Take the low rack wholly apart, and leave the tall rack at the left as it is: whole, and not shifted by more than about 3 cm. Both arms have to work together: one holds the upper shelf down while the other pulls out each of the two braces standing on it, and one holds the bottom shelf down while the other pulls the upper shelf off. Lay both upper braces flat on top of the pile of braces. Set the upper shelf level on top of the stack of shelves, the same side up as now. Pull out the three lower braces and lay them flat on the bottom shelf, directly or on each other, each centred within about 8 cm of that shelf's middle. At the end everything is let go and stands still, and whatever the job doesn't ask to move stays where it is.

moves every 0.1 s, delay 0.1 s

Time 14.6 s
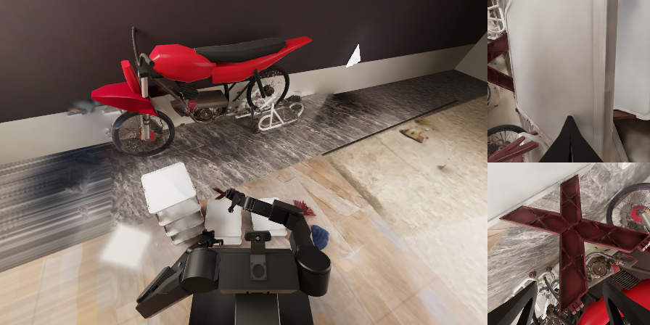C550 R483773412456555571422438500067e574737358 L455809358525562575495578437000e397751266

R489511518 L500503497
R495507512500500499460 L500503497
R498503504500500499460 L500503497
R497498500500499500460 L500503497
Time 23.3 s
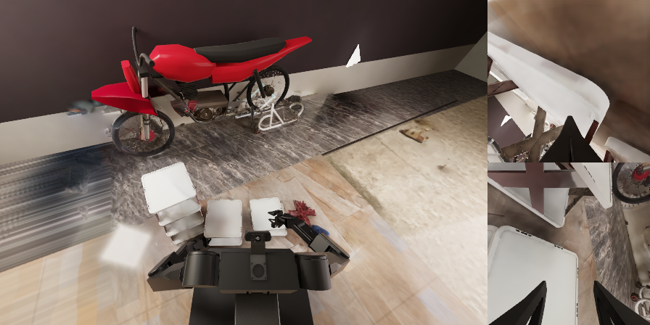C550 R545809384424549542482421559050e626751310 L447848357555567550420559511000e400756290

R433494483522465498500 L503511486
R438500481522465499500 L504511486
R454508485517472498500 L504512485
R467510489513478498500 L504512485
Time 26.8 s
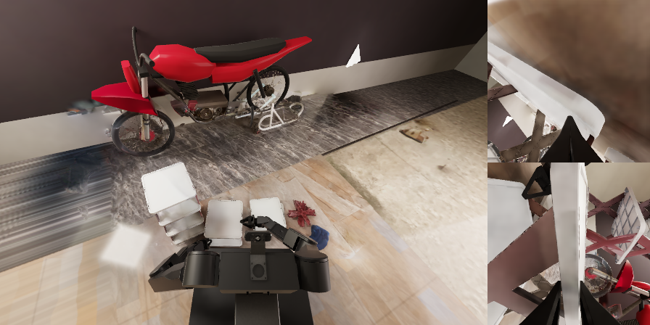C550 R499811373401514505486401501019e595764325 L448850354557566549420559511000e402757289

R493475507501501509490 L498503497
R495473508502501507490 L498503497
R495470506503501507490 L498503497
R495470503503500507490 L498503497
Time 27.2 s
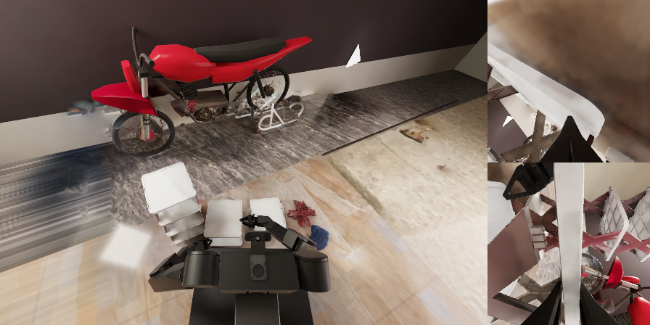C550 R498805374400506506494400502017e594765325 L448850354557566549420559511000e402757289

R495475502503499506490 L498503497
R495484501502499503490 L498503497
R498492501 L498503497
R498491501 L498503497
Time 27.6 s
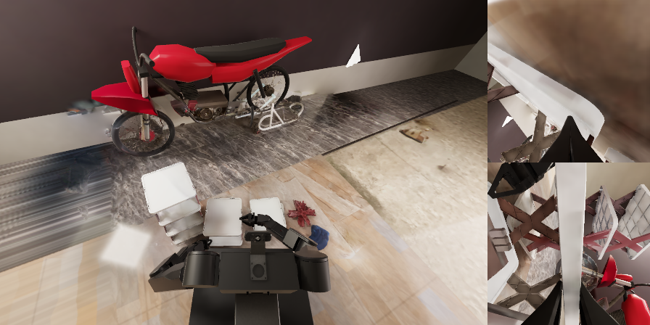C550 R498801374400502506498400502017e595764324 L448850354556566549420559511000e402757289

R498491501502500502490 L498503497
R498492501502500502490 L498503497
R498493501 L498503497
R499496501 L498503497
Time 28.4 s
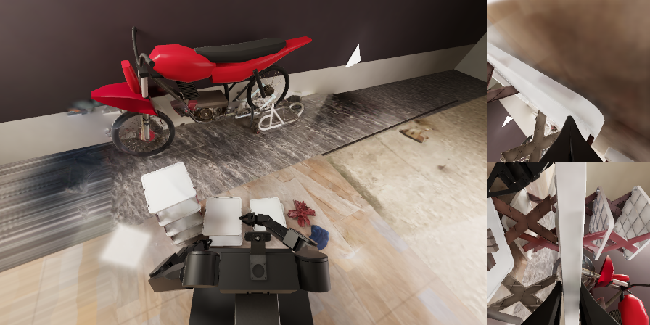C550 R497799374400500506500400500017e595764324 L448850354556566549420559511000e402757289

L498503497
L498503497
R516499504 L498503497
R532497507500502500490 L498503497
R555497514501505498490 L498503497
R567496516500506498490 L498503497
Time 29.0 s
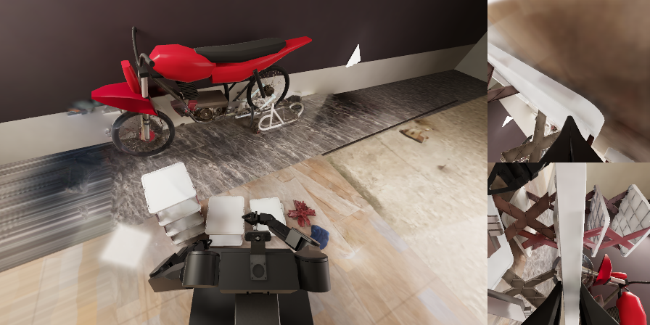C550 R505797376400499508501400500017e600762324 L448850354556566549420559511000e402757289

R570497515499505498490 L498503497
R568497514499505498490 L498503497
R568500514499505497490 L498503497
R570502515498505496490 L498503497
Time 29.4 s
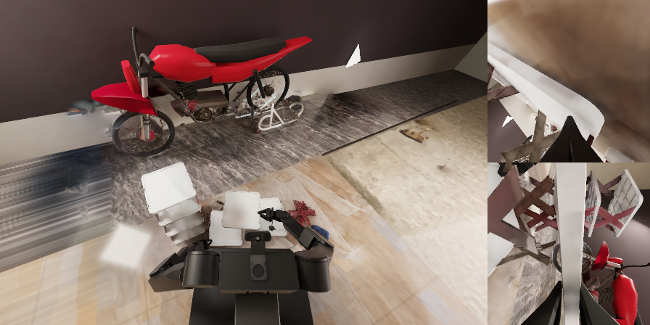C550 R531794382401500514500400500017e614756320 L448850354556566549420559511000e402757289

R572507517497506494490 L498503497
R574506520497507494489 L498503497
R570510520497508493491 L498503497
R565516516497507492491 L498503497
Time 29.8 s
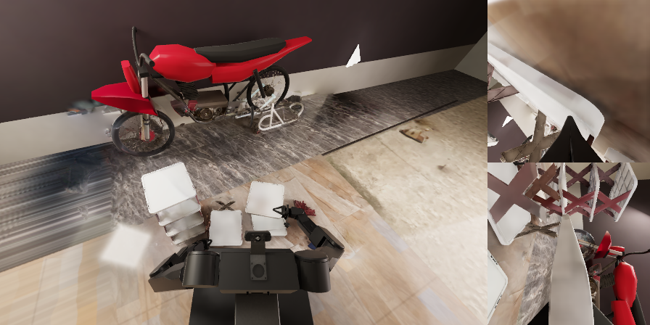C550 R558794388402506520495400503011e623749318 L448850354556566549420559511000e402757289

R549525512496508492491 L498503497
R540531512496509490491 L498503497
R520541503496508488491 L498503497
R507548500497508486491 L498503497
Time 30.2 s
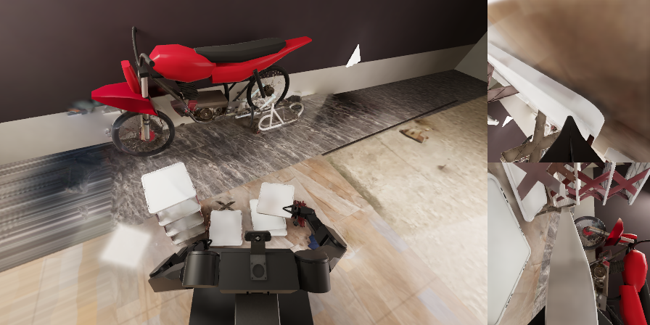C550 R575801393406517530484401507011e625747319 L448850354556566549420559511000e402757289

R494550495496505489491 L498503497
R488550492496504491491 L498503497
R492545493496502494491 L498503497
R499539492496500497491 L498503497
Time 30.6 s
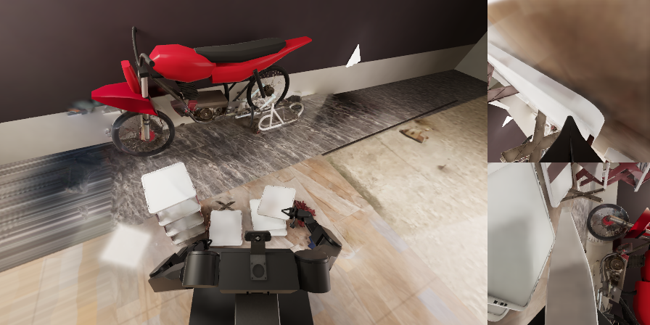C550 R574815395412530537472404509011e620750321 L448850354556566549420559511000e402757289

R505537494495502493514 L498503497
R505530498495502490500 L498503497
R505522496495499488512 L498503497
R506523496494499486500 L498503497
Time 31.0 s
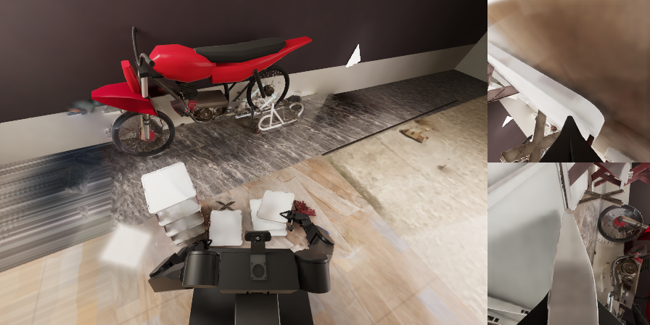C550 R574826394415538537464408514022e614753324 L448850354556566549420559511000e402757289

R504523492494498487508 L498503497
R504520494495498487508 L498503497
R502520495495498487508 L498503497
R501519495495498488500 L498503497
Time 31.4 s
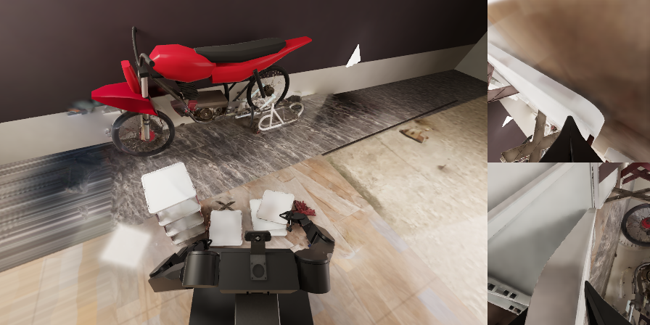C550 R575834394423554534449416520032e614752326 L448850354556566549420559511000e402757289

R502516493496498492500 L498503497
R503512490497498495500 L498503497
R505512489497499497500 L498503497
R506512490497499497500 L498503497
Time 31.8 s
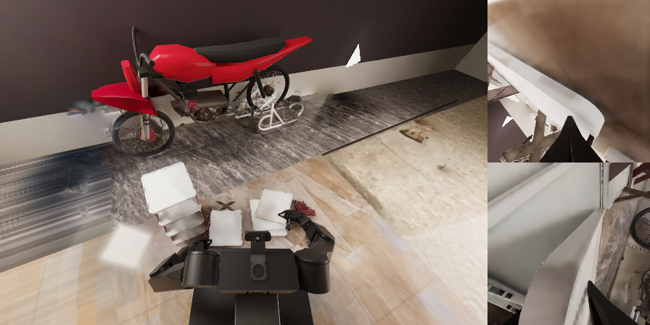C550 R574835395426559533444419520036e614750327 L448850354556566549420559511000e402757289

R506512490497500497500 L498503497
R506512490497500497500 L498503497
R505511490497499497500 L498503497
R505510491497500497500 L498503497
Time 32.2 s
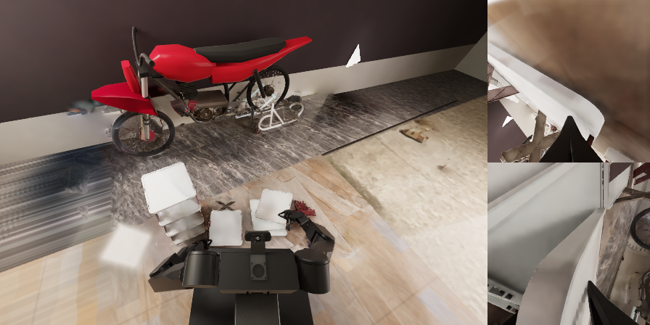C550 R574835395426559532444420520037e614750327 L448850354556566549420559511000e402757289

R505509492497500498500 L498503497
R504507493 L498503497
R504507493498500498507 L498503497
R504507494 L498503497
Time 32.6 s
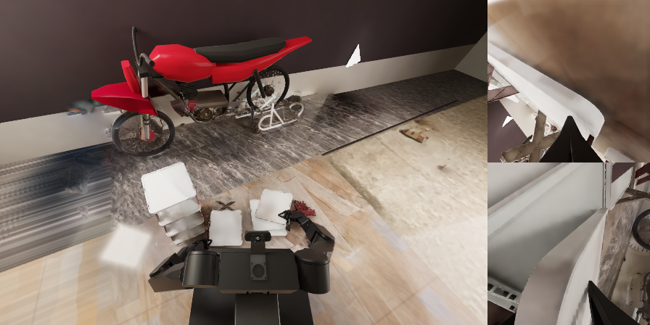C550 R574836394427560532443420520038e614750327 L448850354556566549420559511000e402757289

R504507493 L498503497
R502502496500500501505 L498503497
R501497499501500503500 L498503497
R500493502502501505490 L498503497
R498489505503502506490 L498503497
R497487506504502508489 L498503497
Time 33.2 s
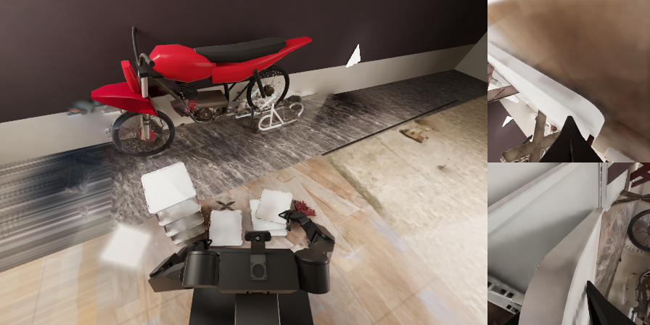C550 R574834394424557532445418518033e614750327 L448850354556566549420559511000e402757289

R496485504504501509492 L498503497
R498486504503502509489 L498503497
R497484504504502510492 L498503497
R496483505504502510490 L498503497
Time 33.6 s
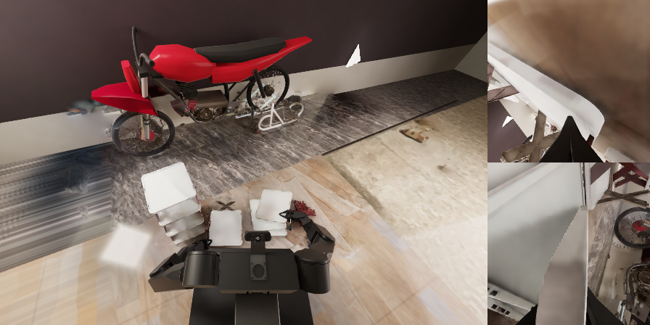C550 R574829395419548534454412514021e615751326 L448850354556566549420559511000e402757289

R495483505504502510494 L498503497
R494487505503501507484 L498503497
R495492505502501504487 L498503497
R495493506502501503490 L498503497
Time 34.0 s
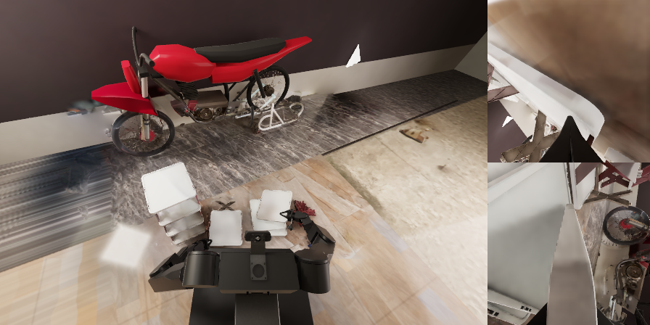C550 R574826395416541535461409512011e615752325 L448850354556566549420559511000e402757289

R495494506502501503490 L498503497
R495493506502502503490 L498503497
R492486504502500503490 L498503497
R490479500501496502490 L498503497
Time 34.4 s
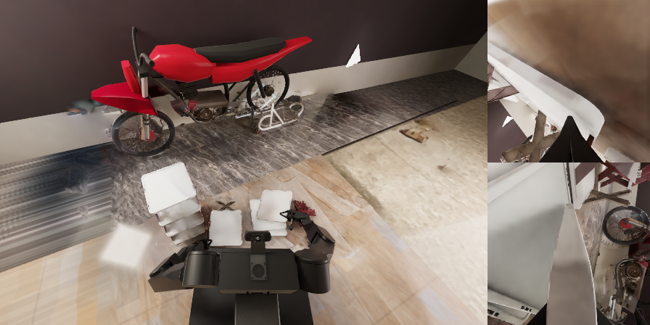C550 R574826395416540536462409513011e615752325 L448850354556566549420559511000e402757289

R487479494501491501490 L498503497
R489484492502489500490 L498503497
R484491489501487500490 L498503497
R480493490501485500491 L498503497
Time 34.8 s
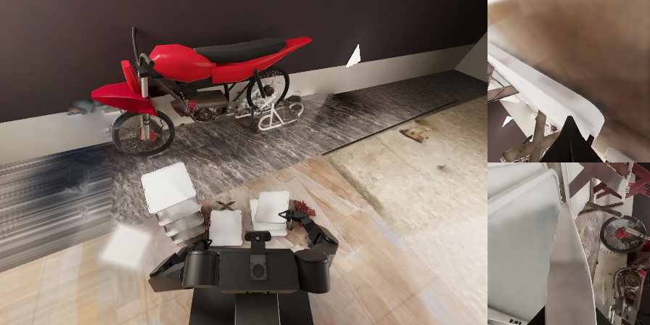C550 R570823390412541526461409511011e618750324 L448850354556566549420559511000e402757289

R480492493501485500491 L498503497
R478494494501486500491 L498503497
R484495498501492500491 L498503497
R493495503 L498503497
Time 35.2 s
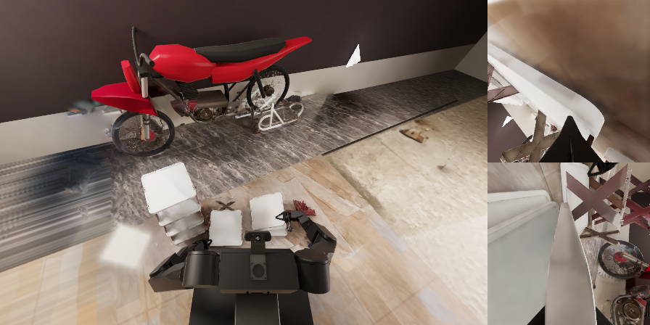C550 R563822385409541508459409505011e616750326 L448850354556566549420559511000e402757289

R498494505 L498503497
R499494505 L498503497
R499494505 L498503497
R498495504 L498503497
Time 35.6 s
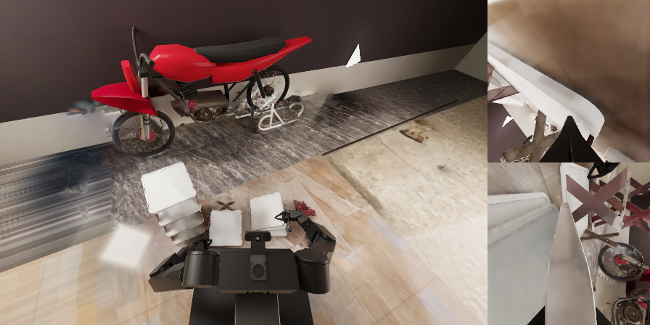C550 R563822385409542508459409505011e615750327 L448850354556566549420559511000e402757289

R498496503 L498503497
R498498501 L498503497
L498503497
L498503497
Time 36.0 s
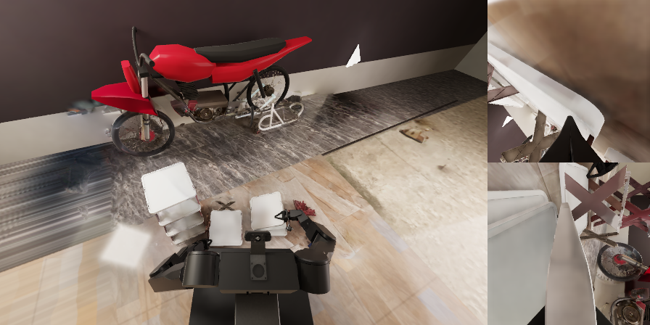C550 R562821386409541508459409504011e615750327 L448850354556566549420559511000e402757289

L498503497
R499505502 L498503497
R498511504502500501491 L498503497
R500517505500502495514 L498503496
R502518503498503490508 L498503497
R507510499499500487516 L498503497
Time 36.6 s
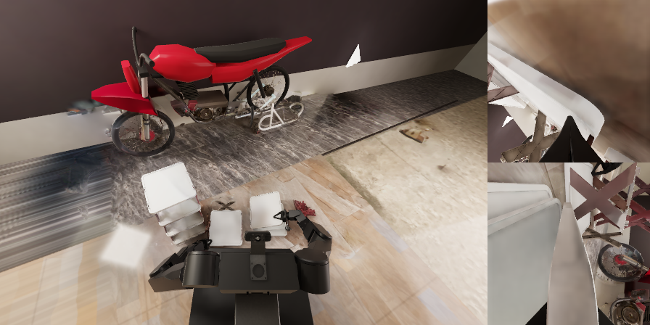C550 R561825387411544509456410502016e612751329 L448850354556566549420559511000e402757289

R511507498499499486509 L498503497
R512506497499499486515 L498503497
R509507497499499486510 L498503497
R510508495499499489511 L498503497
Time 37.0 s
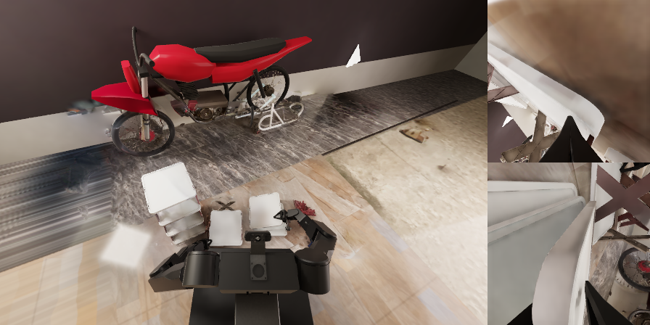C550 R564829388422562508438421503034e616747330 L448850354556566549420559511000e402757289

R513510496499499491507 L498503497
R519513496499500492505 L498503497
R522514497499501494500 L498503497
R525515497499501496500 L498503497
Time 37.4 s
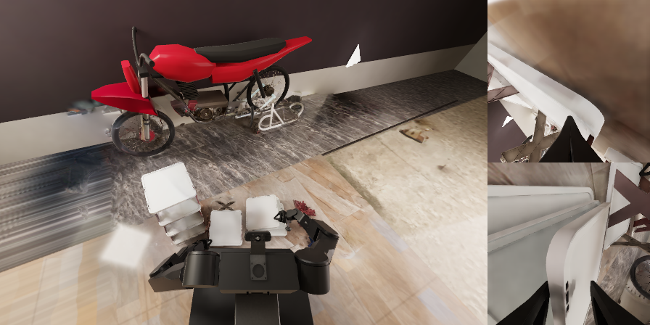C550 R566832386428569506431428501042e617745330 L448850354556566549420559511000e402757289

R528517497498502497500 L498503497
R526518497498503499500 L498503497
R519518497498502501500 L498503497
R512514497498503500500 L498503497
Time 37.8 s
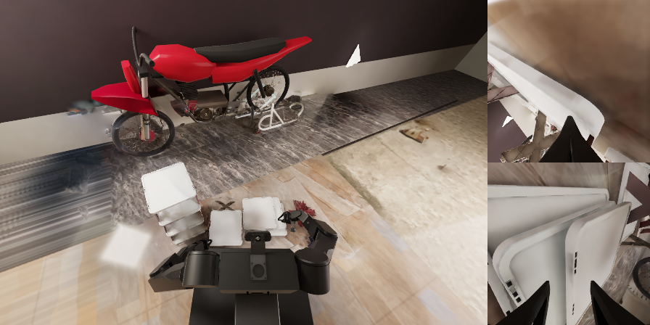C550 R574835386429570506430428500043e616746331 L448850354556566549420559511000e402757289

R509510499498504499500 L498503497
R505504498 L498503497
R505504498498503500500 L498503497
R505504499498503500500 L498503497
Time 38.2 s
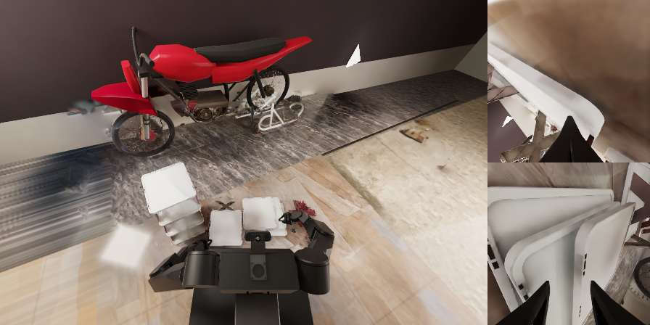C550 R576837386429570506430428501043e613747332 L448850354556566549420559511000e402757289

R504504498 L498503497
R503504498 L498503497
R499502499 L498503497
R498501499 L498503497
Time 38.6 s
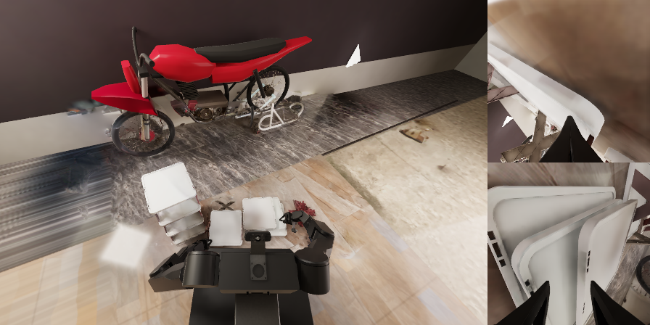C550 R577838386429570507430429503043e613747332 L448850354556566549420559511000e402757289

R498502499 L498503497
R499502498 L498503497
R501501498 L498503497
L498503497
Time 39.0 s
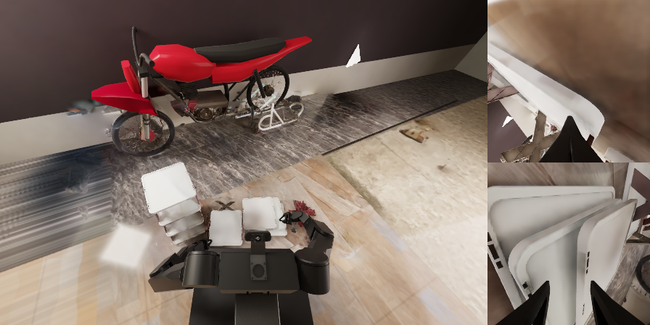C550 R577838386429570507430428503043e613748332 L448850354556566549420559511000e402757289

L498503497
L498503497
L498503497
R497492506499506497488 L498503497
R493484512498512494488 L498503497
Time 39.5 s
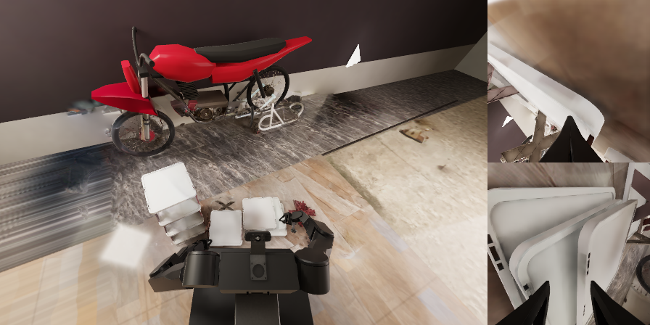C550 R577839386430571508429430507040e614747332 L448850354556566549420559511000e402757289

R480477516500509495484 L498503497
R470482522500508496491 L498503497
R462489527500508497487 L498503497
R460492531500508498493 L498503497
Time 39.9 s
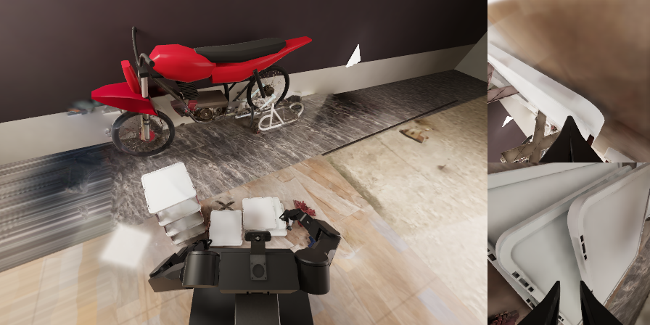C550 R575836392442579517424439524019e618744330 L448850354556566549420559511000e402757289

R462495530500508497491 L498503497
R467497530500508496495 L498503497
R474498526500507497491 L498503497
R480501523500507497495 L498503497
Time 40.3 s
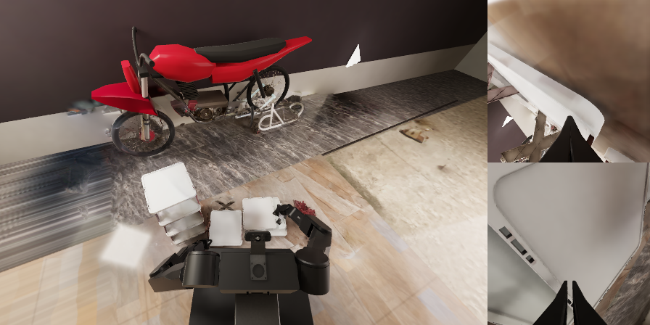C550 R562836402448583522425444534003e610746336 L448850354556566549420559511000e402757289

R492508513499505498500 L498503497
R498512506 L498503497
R504514503 L498503497
R505515500 L498503497
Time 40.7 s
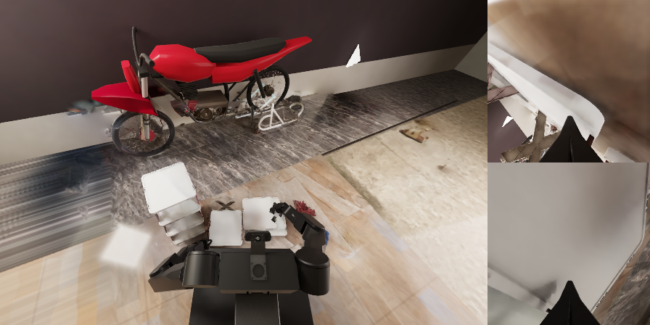C550 R558839406451583525426445538000e603747340 L448850354556566549420559511000e402757289

R507509500 L498503497
R509505499 L498503497
R515502500 L498503497
R520502500 L498503497
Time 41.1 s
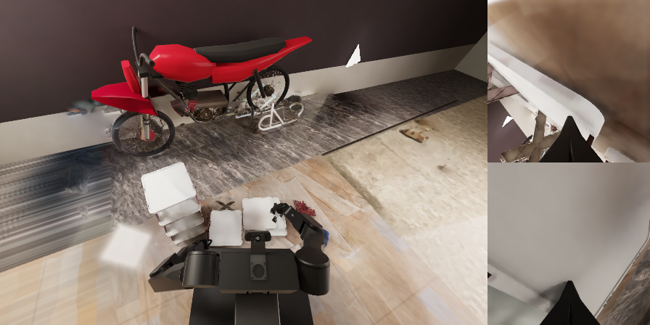C550 R559841406450583525427444539000e601748340 L448850354556566549420559511000e402757289

R525502501 L498503497
R529501501500501497500 L498503497
R522501501500501497500 L498503497
R514500502 L498503497
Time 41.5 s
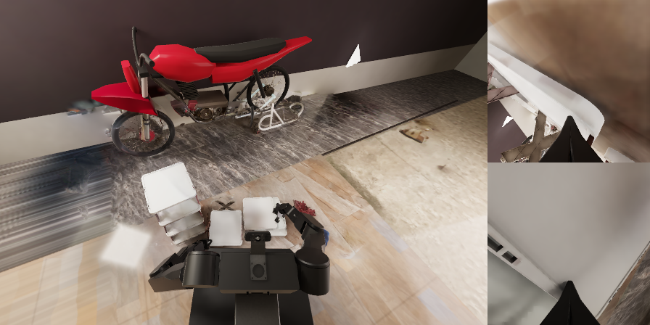C550 R564841406450583524426444539000e602747340 L448850354556566549420559511000e402757289

R508500502 L498503497
R508500502 L498503497
R508501501 L498503497
R508501501 L498503497
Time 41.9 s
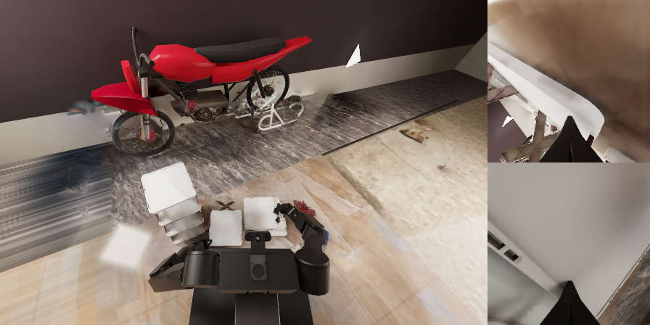C550 R565841406450583525426445539000e603747340 L448850354556566549420559511000e402757289

R507501501 L498503497
R506501501 L498503497
R505501500 L498503497
R503501500 L498503497
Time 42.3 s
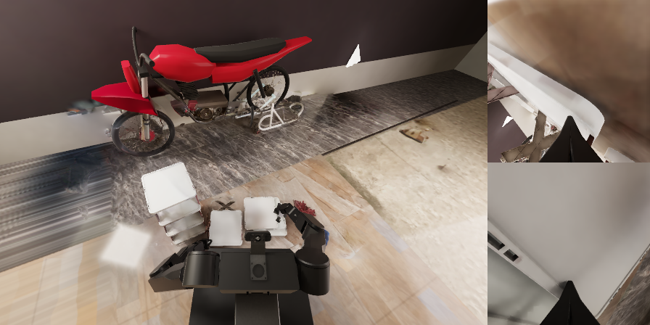C550 R566841406451583525426445539000e603747340 L448850354556566549420559511000e402757289

R502501499 L498503497
R502500499 L498503497
L498503497
L498503497
L498503497
R497499500 L498503497
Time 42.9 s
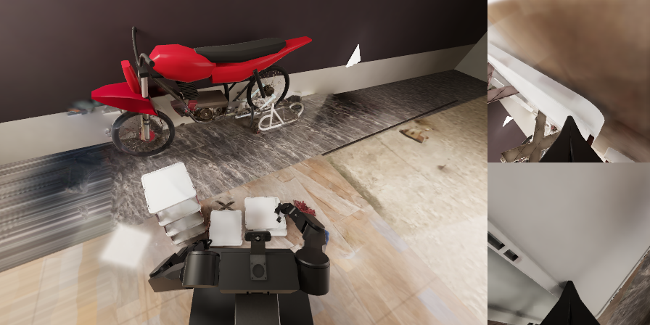C550 R567841406451584525426445539000e603747340 L448850354556566549420559511000e402757289

R497499500 L498503497
R506500500 L498503497
R514500500 L498503497
R524500501 L498503497
R531501501 L498503497
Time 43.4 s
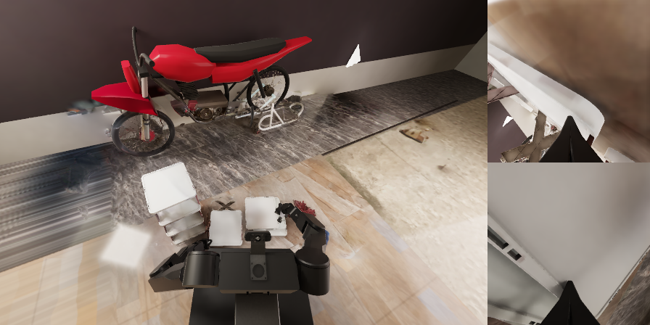C550 R569841406450583524426444538000e604746340 L448850354556566549420559511000e402757289

R530501502 L498503497
R526501502 L498503497
R515500502 L498503497
R507500502 L498503497
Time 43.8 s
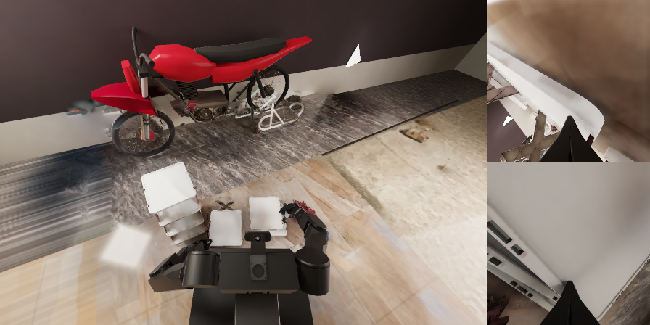C550 R578841406451584524426445538000e605746340 L448850354556566549420559511000e402757289

R503500501 L498503497
R503500501 L498503497
R503500501 L498503496
R503500501 L498503497
R503500501 L498503497
L498503497
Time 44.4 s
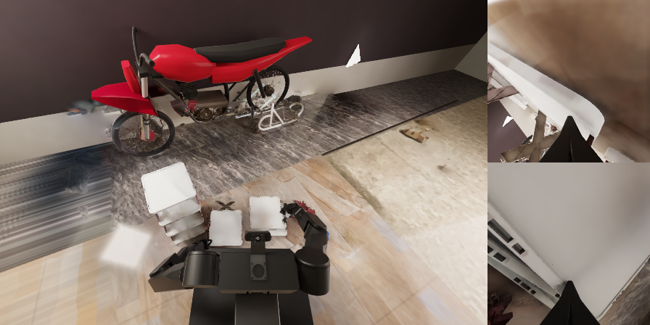C550 R578841406451584524426445538000e605745340 L448850354556566549420559511000e402757289

L498503497
L498503497
L498503497
L498503497
L498503497
R496489501500500500514 L498503497
R493477501500500500507 L498503497
R482470495501500505513 L498503497
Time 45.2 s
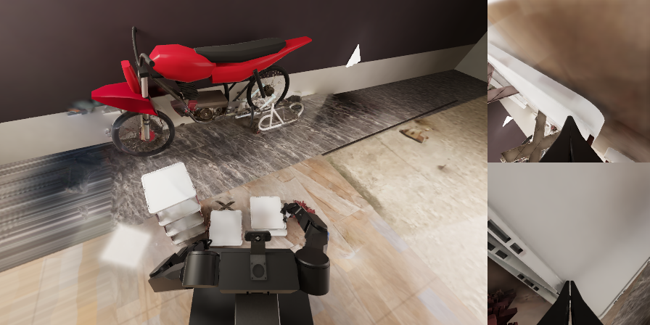C550 R580840406454585524425448541005e607745339 L448850354556566549420559511000e402757289

R466471489501500510507 L498503497
R442472475499499516526 L498503497
R431473462497500520521 L498503497
R428470456496501522531 L498503497
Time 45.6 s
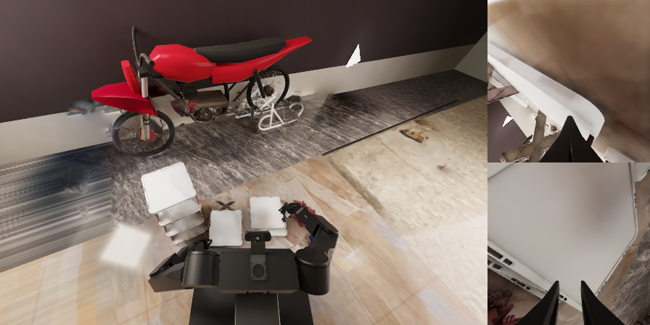C550 R572831401446580526435441548028e618743332 L448850354556566549420559511000e402757289

R431468456495503522522 L498503497
R428469457494504521524 L498503497
R425470456493504520514 L498503497
R423473456492503519512 L498503497
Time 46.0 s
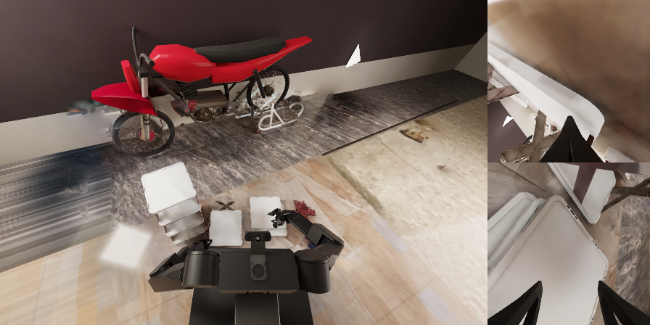C550 R551822385430567525457432560062e622748321 L448850354556566549420559511000e402757289

R421475457491503519506 L498503497
R418477460490504518500 L498503497
R421478460489504517500 L498503497
R436480468491503514500 L498503497
